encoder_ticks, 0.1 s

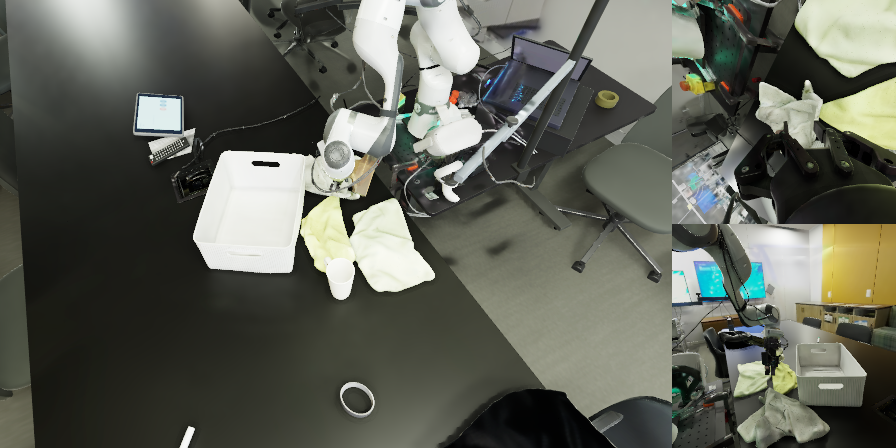R joints 10 25 17 -121 -28 112 92, 419 125 143, -29 -50 -82, 64 54 -55, 50. Camera 837 979 1139, -25 -54 -80, -90 43 -1
2163,2336,2237,667,1725,3323,3091,50

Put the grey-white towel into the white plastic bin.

2230,2542,2215,887,1711,3189,3107,50
